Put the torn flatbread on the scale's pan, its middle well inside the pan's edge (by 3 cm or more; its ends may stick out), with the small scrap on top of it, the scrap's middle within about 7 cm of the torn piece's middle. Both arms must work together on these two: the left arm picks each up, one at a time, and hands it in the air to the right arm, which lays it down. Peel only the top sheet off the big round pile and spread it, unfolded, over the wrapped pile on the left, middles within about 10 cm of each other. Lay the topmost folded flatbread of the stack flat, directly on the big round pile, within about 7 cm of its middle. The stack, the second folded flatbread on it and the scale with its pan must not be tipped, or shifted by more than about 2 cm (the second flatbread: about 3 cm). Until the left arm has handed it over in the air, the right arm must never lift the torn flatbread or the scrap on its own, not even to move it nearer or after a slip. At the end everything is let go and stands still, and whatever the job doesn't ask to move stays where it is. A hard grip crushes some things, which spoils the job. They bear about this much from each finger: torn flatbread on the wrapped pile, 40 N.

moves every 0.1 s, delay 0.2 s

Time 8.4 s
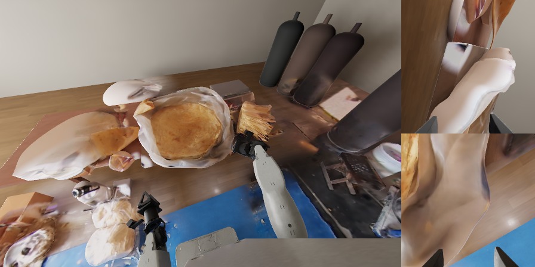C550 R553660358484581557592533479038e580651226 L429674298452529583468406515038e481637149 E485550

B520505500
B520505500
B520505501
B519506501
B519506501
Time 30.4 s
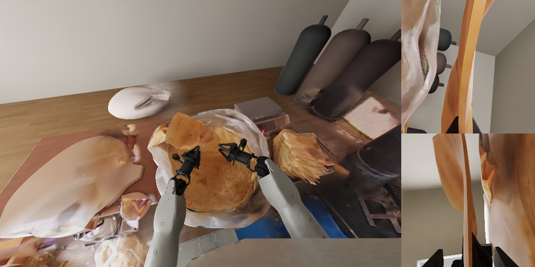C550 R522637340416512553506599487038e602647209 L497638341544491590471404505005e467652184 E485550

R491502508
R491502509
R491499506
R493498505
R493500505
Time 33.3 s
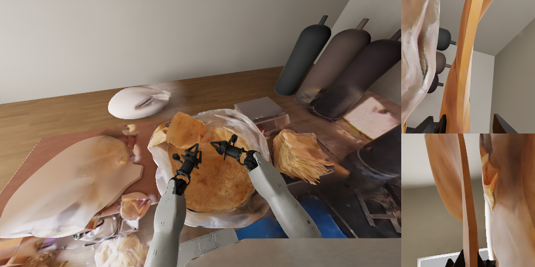C550 R512638347415512552506599486003e599649220 L497637341544491589471405505044e467651184 E485550

R502499503 L488503474
R507498513 L483508468
R511496523 L482509469499499501500
R516494529500501500500 L481509471499498502518
R517493528500503500500 L480510473499497502518
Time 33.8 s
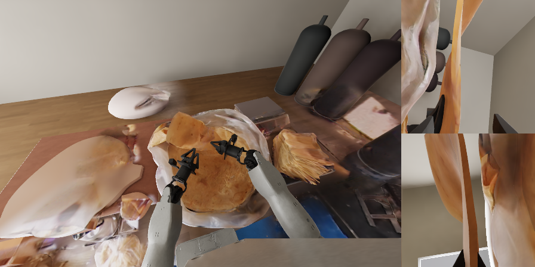C550 R513639348415512551506599486003e599649221 L493637334544491589470405505044e465651177 E485550

R519495523499505501500 L478513475498495502510e500491470
R521497522497508501500 L478514476498494503500e502490471
R524498521496510502500 L478513476498494503500
R523497519497511502500e482503497 L478513477498494502500
R522498518497511502500e477505495 L477513477498494503500
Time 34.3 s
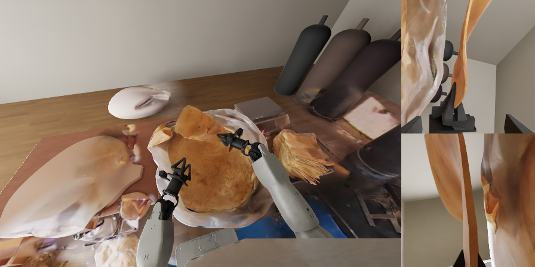C550 R523638362420514558504598483003e599649228 L482642321537494593474404504061e463647161 E485550

R521499517496511503500 L476514477498494503500
R521499517496511503500 L477513476498494503500
R524498518496511503500 L476514477498493503500
R524497519496511502500e478503503 L477513477498494503500
R522498518496511502500e474503504 L478513476498494503500
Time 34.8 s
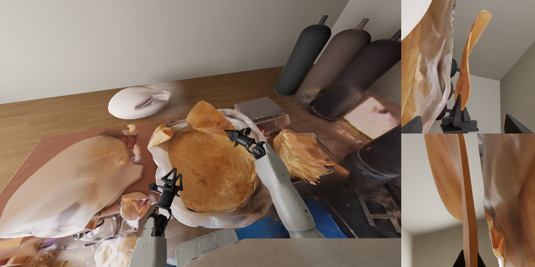C550 R536639371432516572497597476003e592650227 L470648310527497596478403503061e463642149 E485550

R520497519497512503500 L477512476498494503500e506487478
R520498518496511503500 L478513476498494502500e508487479
R524498518496511503500 L478512477498494502500
R525496519497512502500 L479512477498494502500
R523497518497511502500e479500511 L478512477498494503500
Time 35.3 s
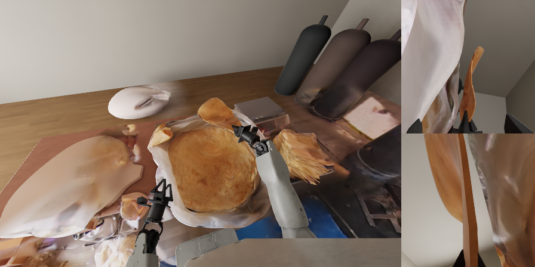C550 R548639380448519583488595470003e584651229 L458653300516501599482402504061e464637139 E485550

R522498518496511502500e478499512 L476512477498494503500
R521497519496511503500 L478513477498494502500
R521497519497511503500 L478513477498494502500
R524496519497511502500 L477513477498494503500
R525497519496512502500 L477514476498493503500e511489487
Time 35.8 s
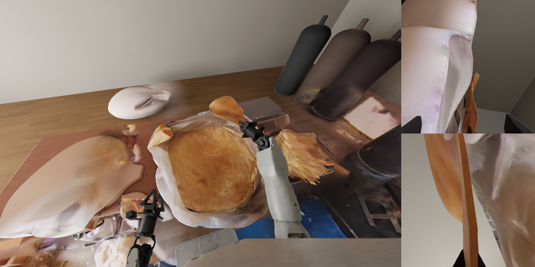C550 R560640389465524590479592467003e576651234 L447658289506503600486401504061e466631131 E485550

R522497519496511502500 L477514476498493503500e513490489
R522496519497511503500 L478514477498493502500
R523496519497511502500 L478513477498494502500
R524497518497511502500 L476513477498494503500
R521498518497510502500 L477513476498494503500
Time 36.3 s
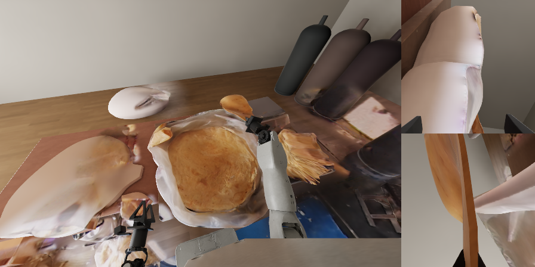C550 R573640398483530594469589466003e572650242 L435664279494505600490401505061e470627126 E485550

R520499517497509502500e501494518 L478514477498494502500e516493495
R518501516497508502500e503494517 L478513477498493502500e519495497
R521503516498507501500 L478513477498493502500
R520504516498506501500 L480513477498494502500
R520506515498506501500 L479514477498494502500e514497499
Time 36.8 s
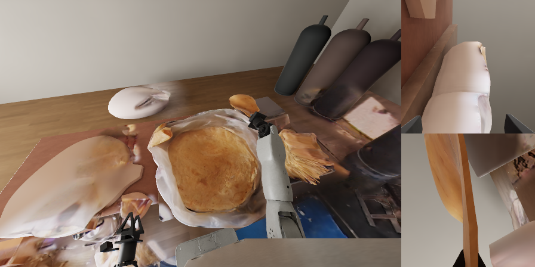C550 R583641406497535594461586467003e571649250 L423669269484507598494400506061e474625123 E485550

R518508514499505500500 L480516481499495502500e516501504
R518509514500504500500 L487520485499496501500
R517512513499503500500 L492525491
R516514513499503500500 L493526496500498501500
R514512512 L496527500e507512516
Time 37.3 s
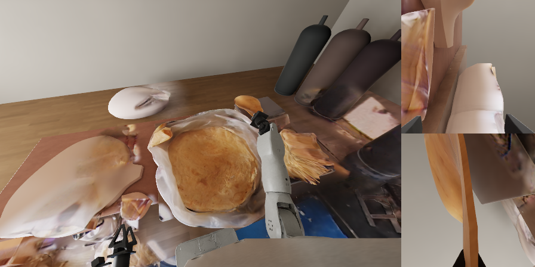C550 R592647413505538592457584468003e571646257 L414678258474509596497400509061e479624123 E485550

R511509510 L498523502e508511516
R510506508500501501500 L500519503
R506501505 L499510502
R504500505 L499508501
R505501505 L500508501
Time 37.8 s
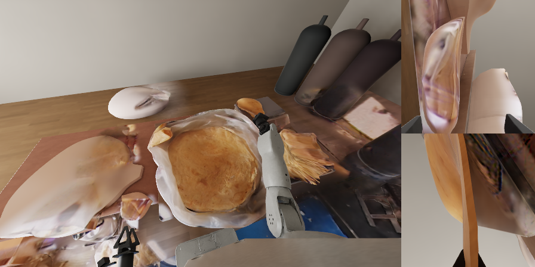C550 R598655417508539592456584468003e573645261 L412690258472509596497400509061e481629129 E485550

R505502505 L499510501
R505501504 L500508501
R505500503500501500500 L499506501
R505500503 L499506501
R505500504 L499507501
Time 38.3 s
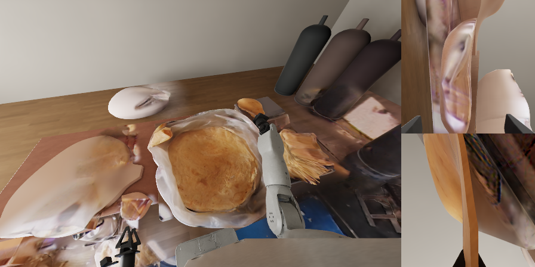C550 R599657419508539592455584468003e573644262 L412694258472509596497400509061e480630131 E485550

R505500503 L499505501
R504500501 L499502501
R503500500 Le503501503
R502499500 Le503500502
R502500500
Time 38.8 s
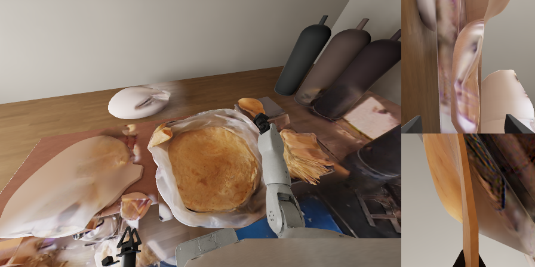C550 R600657420509539592455584469003e574644264 L412697258472509596497400509061e480631132 E485550

hold
hold
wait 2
R500499500500501500540 L498499511
R500499500500501500540 L496500522
R499498500500500500528 L494500529
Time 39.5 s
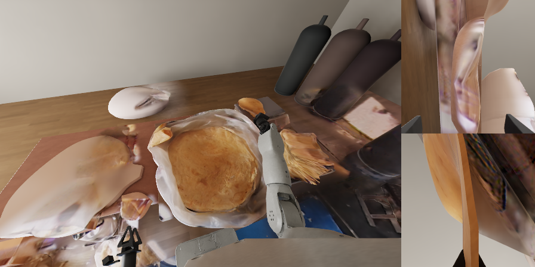C550 R601657420508539592455584469003e574644264 L412697258473509596497400509061e480632132 E485550

R499497499500500500509 L493499528
R498493490 L495500526
R496491481 L494501525
R497489475 L494500521
R496492473 L495499517
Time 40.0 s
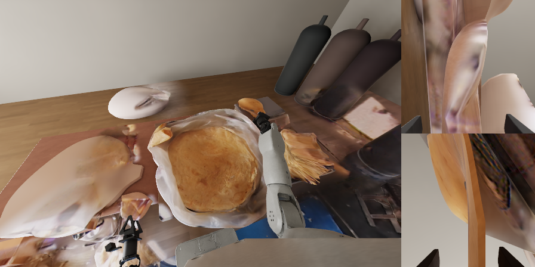C550 R601655419509539592455584469044e574644263 L410697269473508596497400508061e478637140 E485550

R497481481 L498499509500500501460
R498469489 L500501503499500501460
R499472496 L500501500499500500460
R498469497502499499500 L500500500500500500474
R497467496 L500500500500500500481
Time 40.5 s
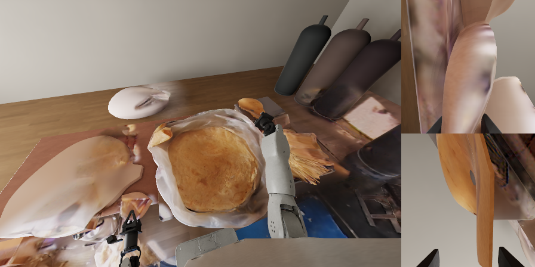C550 R600646409509539591454583469044e573647255 L408697276472508596498400508023e476640145 E485550

R498474497 L500500500499500500481
R493480494502497499517 L500499500499500500481
R486483490502494499517
R477487484504491498510
R474495480505490498500
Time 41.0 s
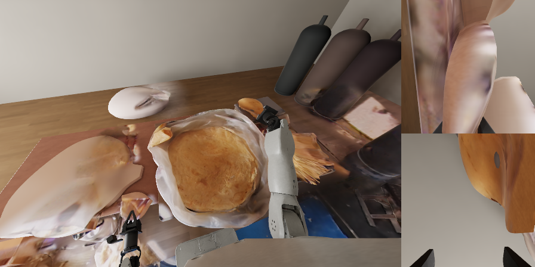C550 R598633408506537593456584469055e574647255 L408697276472508596498400508019e476640145 E485550

R473503478504490498500 Le495498497
R474505479504490498500 Le495498497
R473505480504489499500 L500497499
R474503480504490499500 L500494498
R475503479504490498500 L501486497
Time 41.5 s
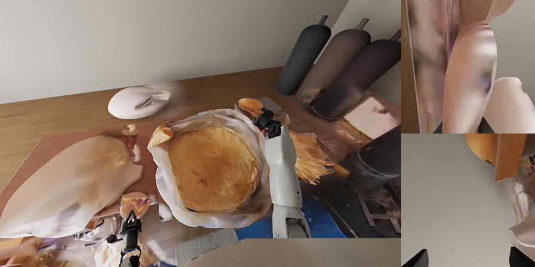C550 R586631399491529595465588470061e576650245 L408697277472508596498400508019e475639144 E485550

R472503479505490498500 L502477496
R476504481504491499500 L502466497
R480504483503492499500 L501460498
R483502487503494499500 L502461499
R479502485503492499500e497500486 L505462501
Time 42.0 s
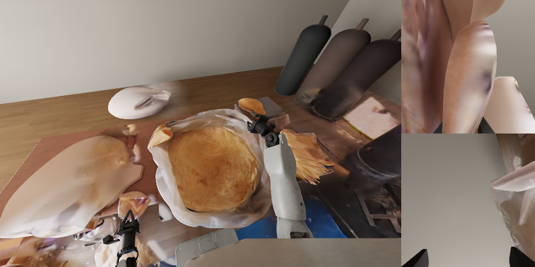C550 R574631391476522595471592471061e578651236 L408691276473511596498401511019e476638141 E485550

R475502482504490498500 L507461504502501500490
R473502480504490499500 L513462511503503500490
R473504479504490499500 L516466516503504500490
R476503480504490498500 L521474521502505500490
R476502480504490498500 L525478525503505499490
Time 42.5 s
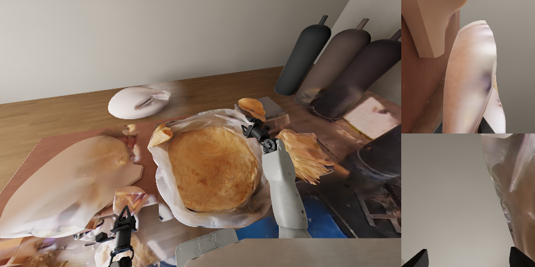C550 R563632383462516591478594474061e578652229 L410674278474510596498401510019e478635136 E485550

R486501487503494499500e499499490 L517484519503504500490e501504508
R484501487503494499500e497499491 L515483520503504500490
R478501484504492499500 L519485522502504500490
R473501480504490498500 L524482527503505500490
R474504479504490497500 L526481529503506500490
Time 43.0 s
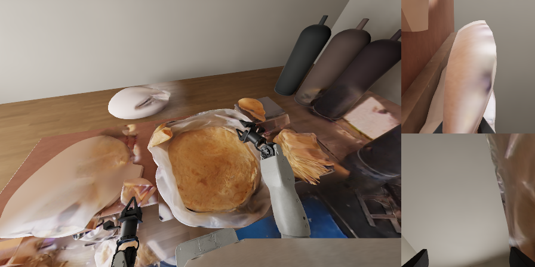C550 R554632376450511586484596478061e580652223 L419667286481511598498401511019e478636139 E485550

R476502480505490498500 L523481528503505500490
R476502480505490498500 L523481527503505500490
R476503480504490498500 L524481527503506500490
R475502480504490498500 L524481527503506500490
R475502480505490498500 L523481527503505500490
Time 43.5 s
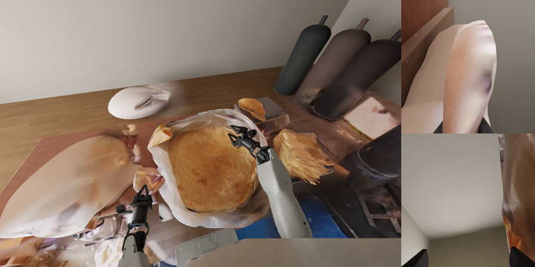C550 R539633365434505575490598485061e583651218 L432662300491511599499401511019e477640146 E485550

R475502480505489498500 L523481527503505500490
R476503480504490497500 L524481528503506500490
R477502481504490497500 L524481528503506500490
R475502480505490498500e526495503 L524481527503505499490
R475501481505490498500e532493506 L523482527503505499490
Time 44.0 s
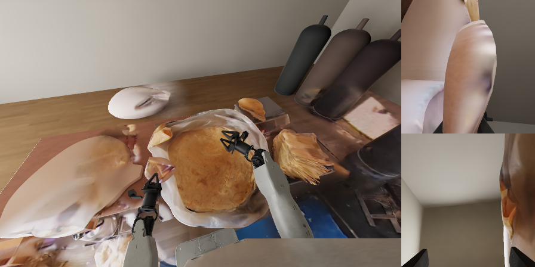C550 R526634356422501562495600492061e587651216 L444657313501510599500401510019e476644155 E485550

R489504489502494497500 L524483527503506499490
R501502498 L524482527503506500490
Re516495504 L524482527503505500490
R498500498e519494504 L524482527503505499490
L525482527503505499490
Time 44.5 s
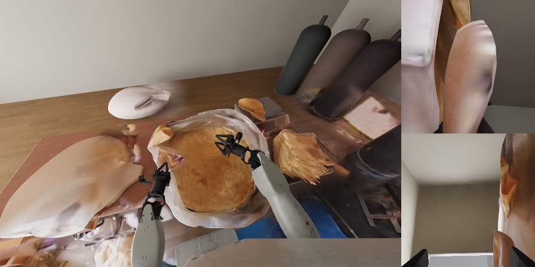C550 R519634350415500553498600497061e596649218 L454652324509509599501400509019e474648164 E485550

R503499501 L524482527503505499490
R498500498 L525482527502506499490e493504527
R497500498e514495504 L525481527502506499490e491504528
Re517494505 L524481527503506499490
R502500500 L522482527503505499490
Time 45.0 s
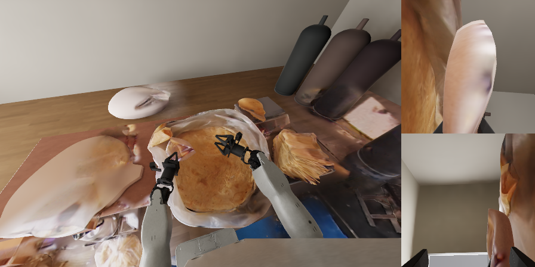C550 R518634350415500553498600497061e600648219 L468647338519509598501400509019e474650177 E485550

R503498502 L523482527503505499490
R499498500 L525482527503505499490
R498499499 L525482525502506499490
L520483521502505499490e491499524
Re510496504 L515484518503503499490e489499520
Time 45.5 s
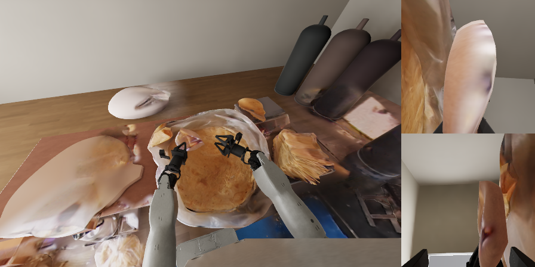C550 R518634350415500553498600497061e604647220 L479642350528508596502400508019e473652190 E485550

Re510496504 L507490510
L505492508502501499490
L507492508
L508491509502502499490
L508489508502502499490e491499510
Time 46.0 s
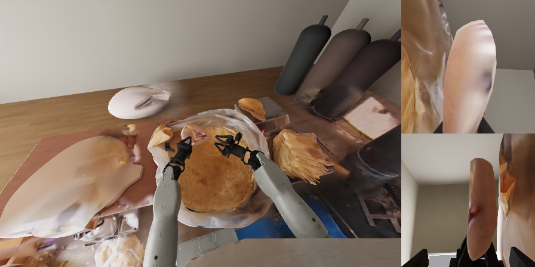C550 R518635349415500553498600497061e606647221 L485639356533507594503400507019e471652197 E485550

L508490507e490498509
L506492506502502499490
L504493506
L504492506
Re505497502 L504492503
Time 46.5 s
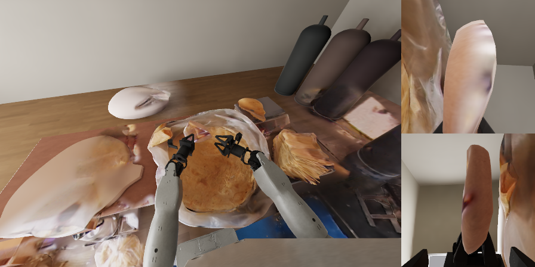C550 R518635350415500553498600497061e606647221 L489637360535507593502400506019e469652201 E485550

Re505497502 L502493502
L502494501
L502494501
L502494501
L502494501
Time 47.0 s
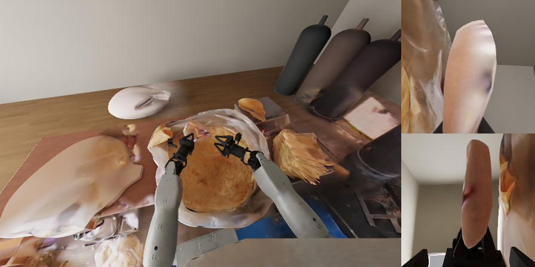C550 R518635349415500553498600496061e607646221 L488637361535507593503400507019e468652203 E485550

L502494500
L502496500
L501497500
L500497500
L500498500
L500498500
